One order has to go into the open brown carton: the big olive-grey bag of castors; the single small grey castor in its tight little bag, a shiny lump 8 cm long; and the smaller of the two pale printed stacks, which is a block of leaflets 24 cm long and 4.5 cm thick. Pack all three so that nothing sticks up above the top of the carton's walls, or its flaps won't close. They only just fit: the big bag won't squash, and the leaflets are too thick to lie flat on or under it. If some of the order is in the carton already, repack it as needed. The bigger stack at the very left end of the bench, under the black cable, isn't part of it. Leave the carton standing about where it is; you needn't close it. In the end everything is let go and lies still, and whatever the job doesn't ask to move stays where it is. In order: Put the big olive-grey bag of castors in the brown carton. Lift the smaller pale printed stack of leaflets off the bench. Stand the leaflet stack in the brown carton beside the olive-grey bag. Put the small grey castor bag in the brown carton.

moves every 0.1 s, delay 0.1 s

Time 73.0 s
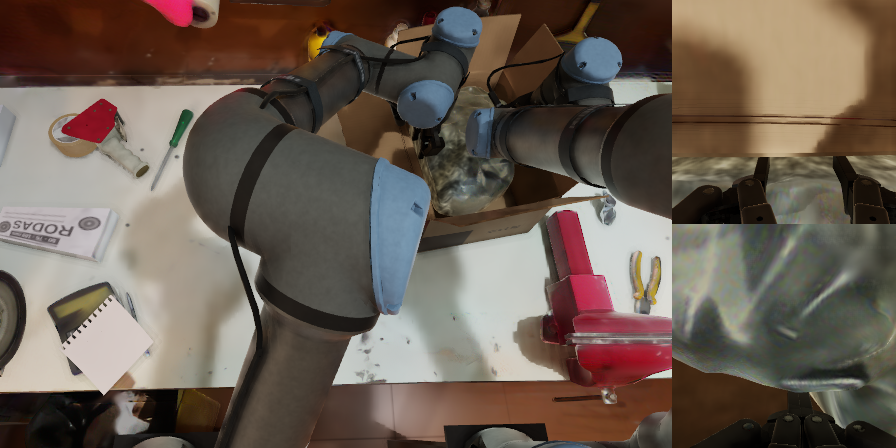C565 R595695396500597522458480588001 L546696395499600499481501598045

R495509501 L507505499
R495510500 L507508499
R495510500 L507507499
R495508500 L507505499
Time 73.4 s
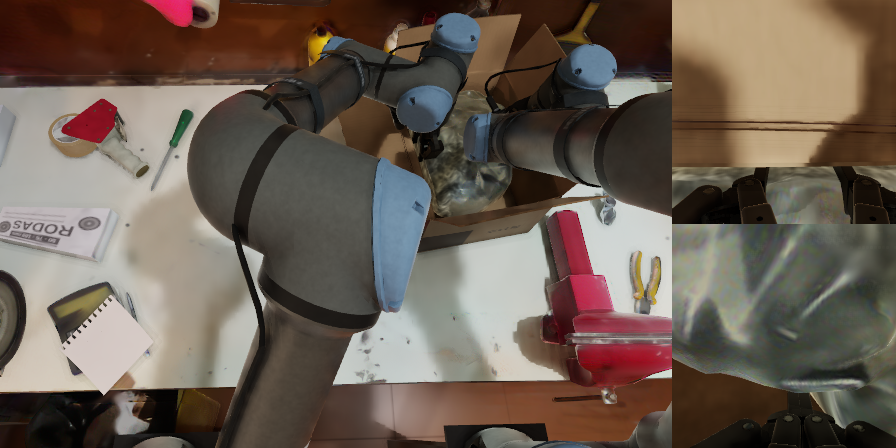C565 R595698397500597522458480588001 L546699395499600499482501598045

R495507501 L507504499
R495506500 L507504499
R495507500 L507504499
R495506500 L507503499
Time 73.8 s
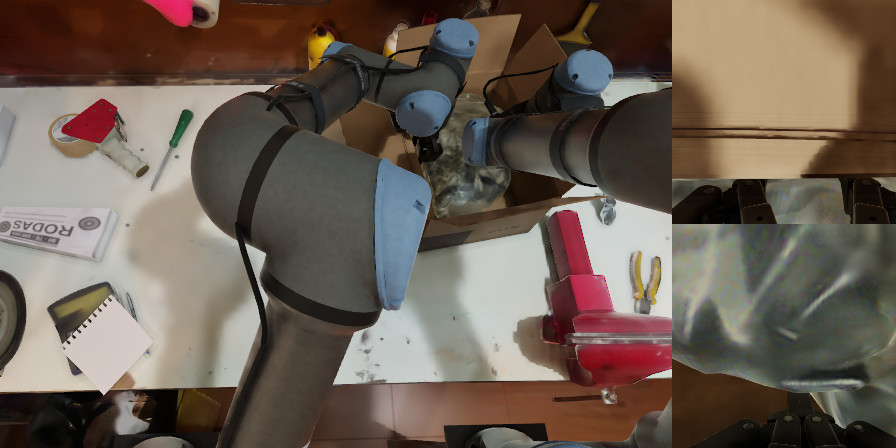C565 R595701397500597522458480588001 L546702395499600499482501598045

R495506500 L507503499
R495505500 L507502499
R495505500 L507502499
R495505500 L507503499
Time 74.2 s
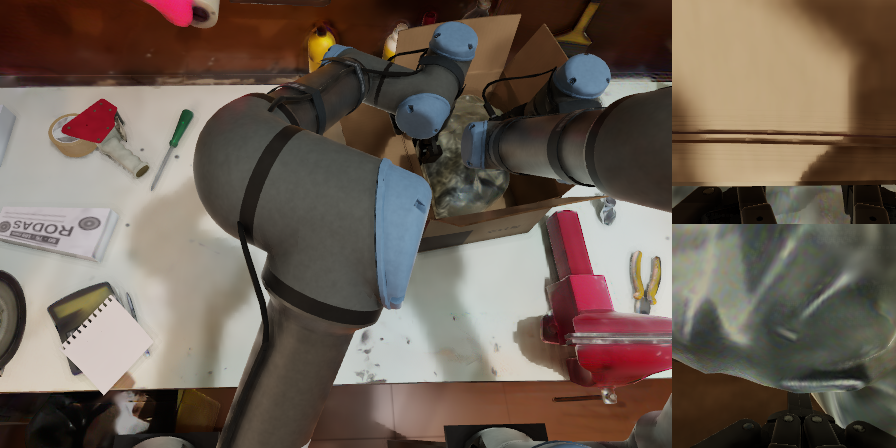C565 R595702397500597523458480588001 L546703395499600499482500598045

R494505500 L506503499
R494503500 L506502499
R494503500 L506501499
R494503500 L506501498
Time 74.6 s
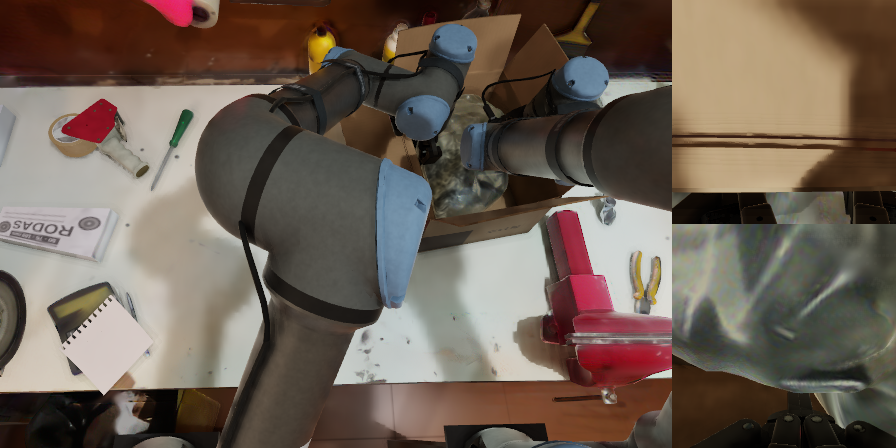C565 R595704397500597522458480588001 L546704395499600499482500598045

R494504500 L506502498
R494504500 L506502498
R494504500 L506502499
R494503500 L506502499
